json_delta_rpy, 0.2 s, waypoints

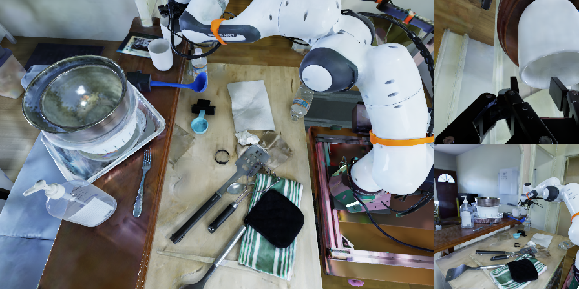R 723 -541 272, 33 -54 -77, 86 51 1, 42. Camera 475 308 862, 4 -45 -89, -100 -9 0

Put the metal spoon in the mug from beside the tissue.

{"arm": {"position": {"x": -46.5, "y": 65.9, "z": 20.0}, "rotation": {"roll": 0.7, "pitch": 1.1, "yaw": 0.0}}}
